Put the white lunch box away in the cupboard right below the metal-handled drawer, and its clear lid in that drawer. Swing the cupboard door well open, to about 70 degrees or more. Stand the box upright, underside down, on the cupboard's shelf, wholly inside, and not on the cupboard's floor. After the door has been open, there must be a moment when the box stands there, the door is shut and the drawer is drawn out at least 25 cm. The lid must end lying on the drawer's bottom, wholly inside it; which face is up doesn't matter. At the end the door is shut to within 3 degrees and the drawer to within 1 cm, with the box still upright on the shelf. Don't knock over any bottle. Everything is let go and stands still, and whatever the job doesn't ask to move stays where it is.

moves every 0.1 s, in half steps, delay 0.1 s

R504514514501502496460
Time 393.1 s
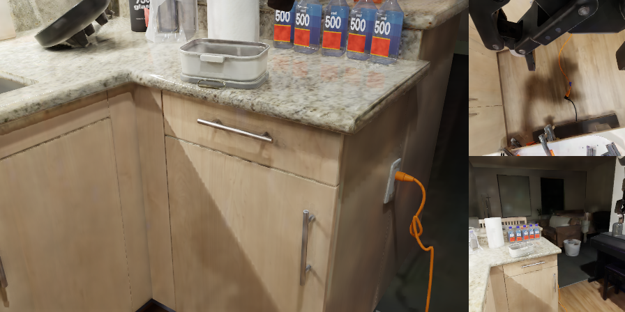C526 R498512345468595500432477570089e420438281

R508526526500506494460
R516554554501512485460
R521576576502518482462
R525602603502524475471
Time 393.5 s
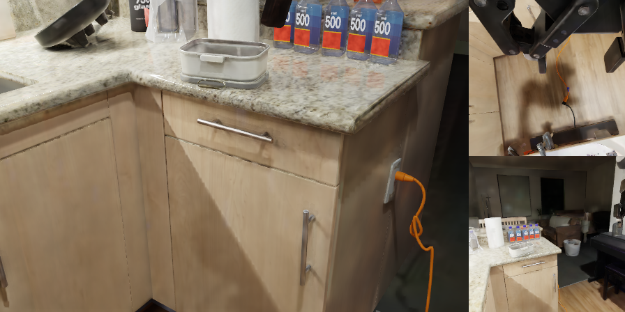C526 R501518351475597502433481572059e420437283

R528618619502528473480
R529626628502530473489
R531630630503532472500
R533630631505530472500
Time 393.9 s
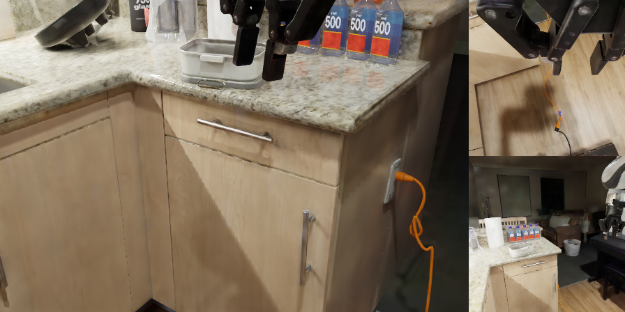C526 R506535368491599506441490580038e424436290

R533630631505528472500
R535630630506524475500
R538630628506520475500
R542632628507512473500
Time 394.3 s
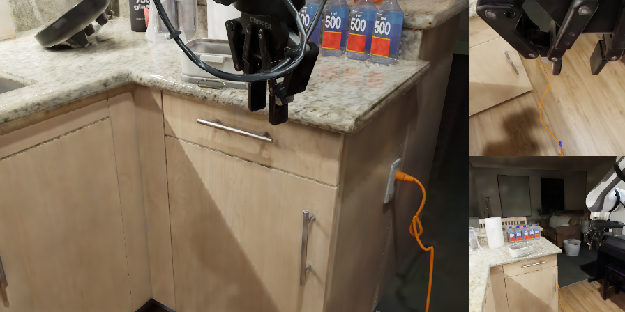C526 R511554388507599511450494586038e434435305

R544634628507506473500
R547634633509498473500
R550634636510494476500
R550634641512486477500
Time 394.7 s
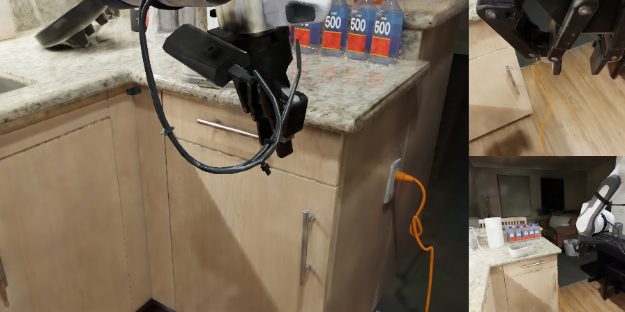C526 R516573405521596516449497586038e446440324

R552636642514482477500
R557638641514476477500
R559640642514470475500
R558638643514468475500
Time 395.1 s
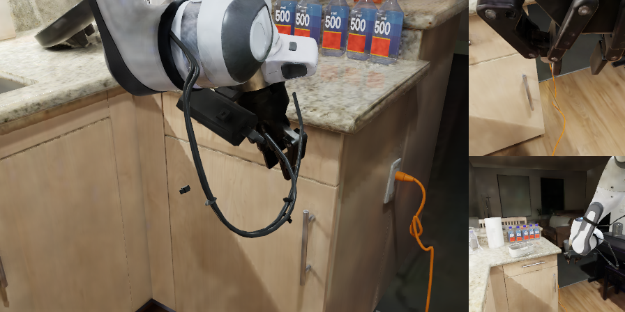C526 R521592424528592527439496579038e457454345

R558638643517466474500
R554630636514466475500
R553620627514466475500
R548600611511470478500
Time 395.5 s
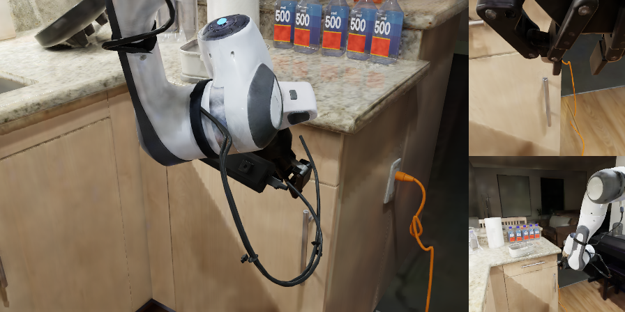C526 R526610442532587539428496569038e463474362

R544580597511474480500
R536556575508478484500
R531536559507484485500
R523518539504488489500
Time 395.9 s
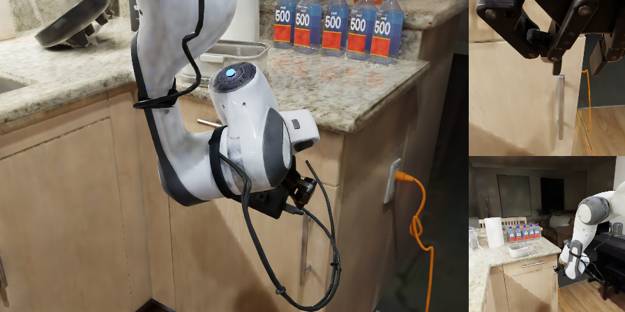C526 R529621452533583545421498562038e466489369

R519506525503492492500
R513500517500494494500
R511498512500494494500
R510498509499494496500
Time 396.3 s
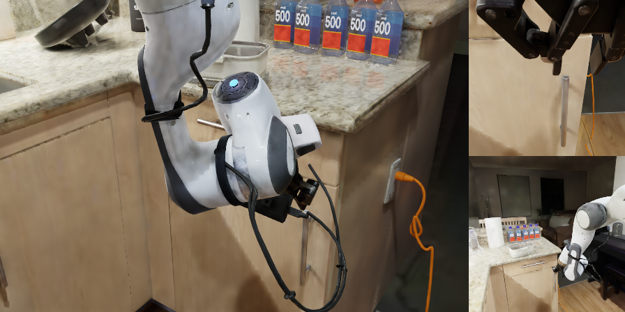C526 R531622454534582547420498561038e466492370

R508500507499496496500
R506500506
R505500504
hold
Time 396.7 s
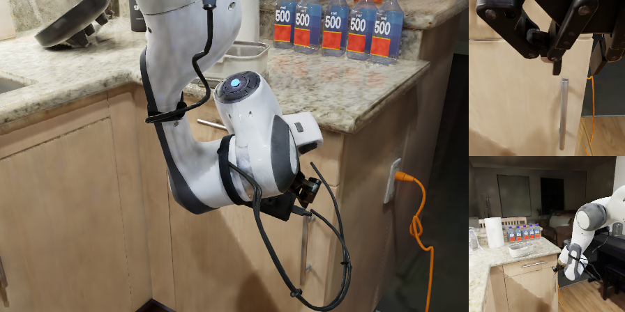C526 R532622455534581547419500559038e466493370

hold
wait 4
R504516506
R509532511
R518562523
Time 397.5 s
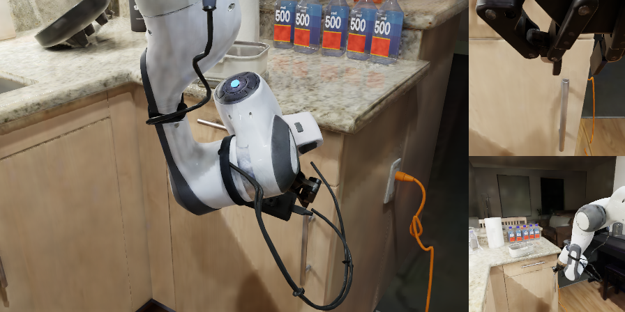C526 R532623456535581547419501558038e467496371

R527586534
R533592540
R538588544
R538572544
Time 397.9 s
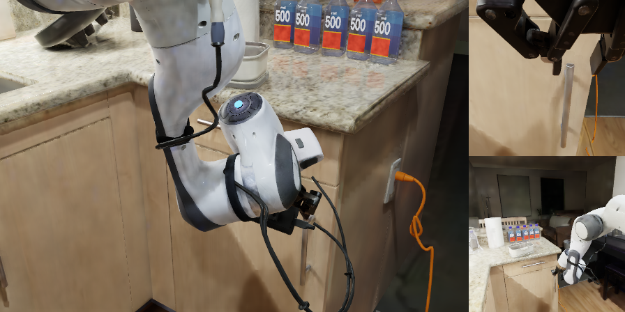C526 R534634459535581547418501557038e468506372

R540556545
R536538537
R530526529
R523516520
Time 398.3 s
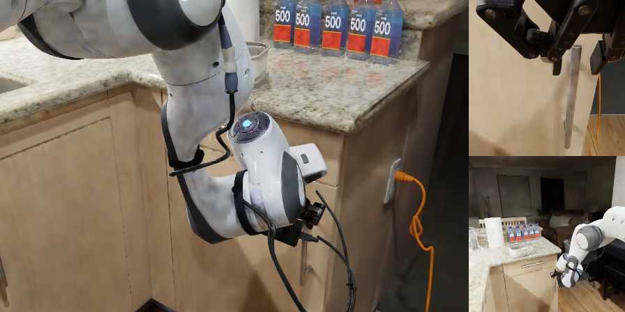C526 R537641464535580548419500558038e471516371

R517510512
R513506506
R512504502
R511504499
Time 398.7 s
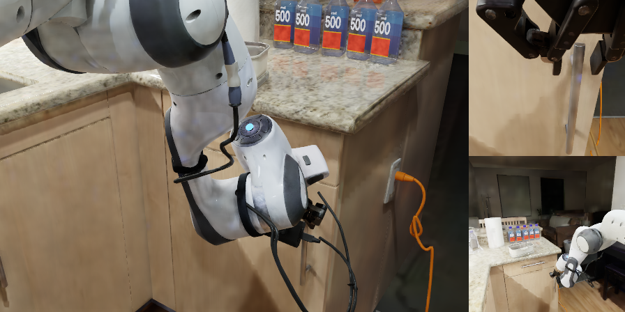C526 R538642466535580548419500559038e472518371

R509502499
R507502498
hold
hold
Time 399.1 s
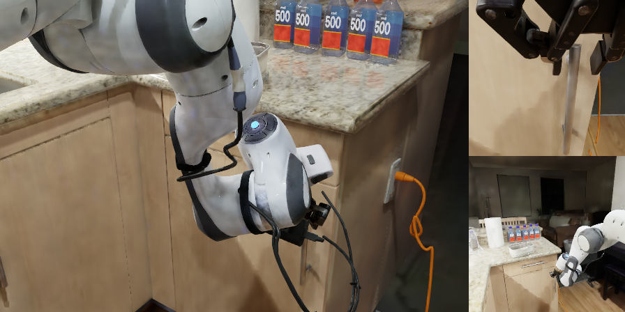C526 R540642466535581547419500559038e473519370

R496502501
hold
hold
hold
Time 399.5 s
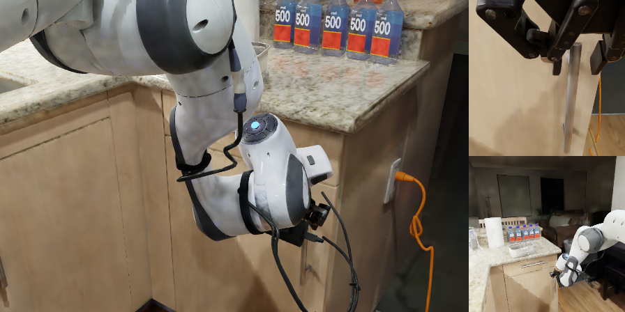C526 R539642466534581547419500559038e474519370

hold
hold
R498500499500500500462
R498500499500500500462
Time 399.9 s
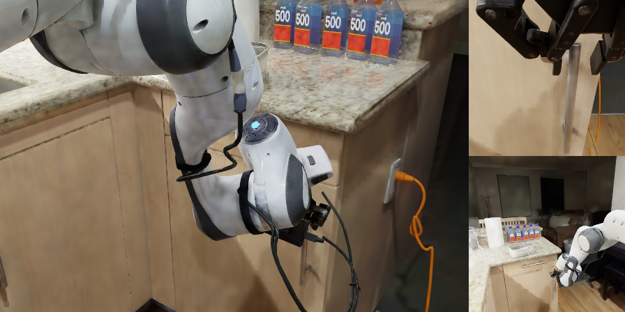C526 R540642466534581547419500559036e474519370

R498500499500500500465
R498500499500500500474
R498500499500498500483
R501500498500500500488
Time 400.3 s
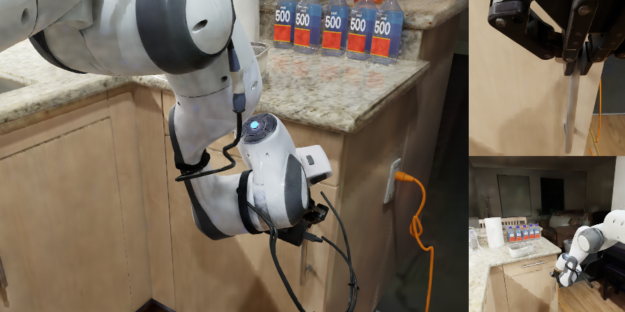C526 R539642466534581547419500559013e473519370

R501500498500500500488
R501500498500500500488
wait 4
R490500484497502501490
R480500472495506503490
R448500441489514509490
R419500412481522513490
R379502382474530521490
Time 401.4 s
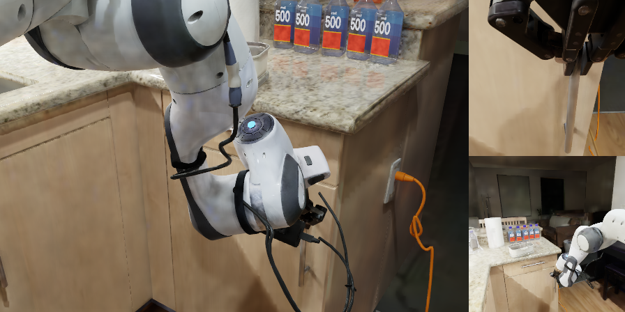C526 R537642463535582545421500562013e470515372

R348502361470536528490
R318502356468540532490
R299500356467542535490
R283500365467542537490
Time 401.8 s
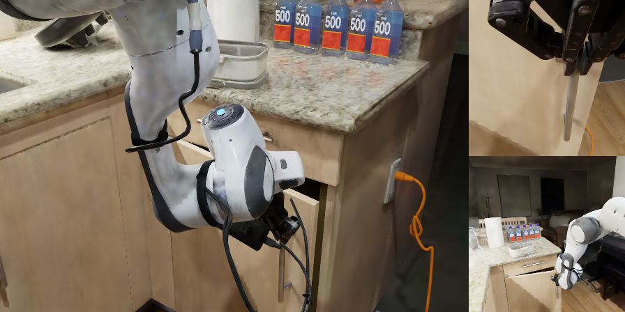C526 R520643448532590529433499574013e459501375

R275500379470540539490
R268498398476540534490
R267498415482540530490
R268498436489540520490
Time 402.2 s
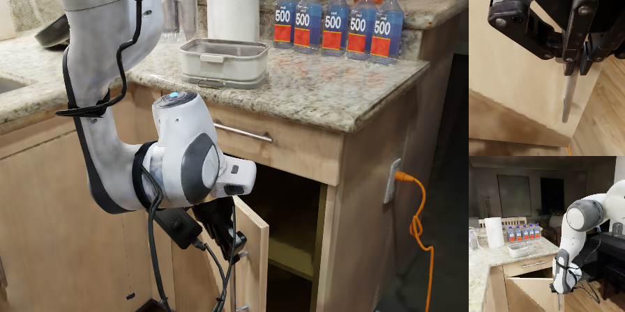C526 R492643433522597513449500586013e446489376

R270498451494540513490
R272496471497538508490
R279496486499538504490
R288496506499538502490
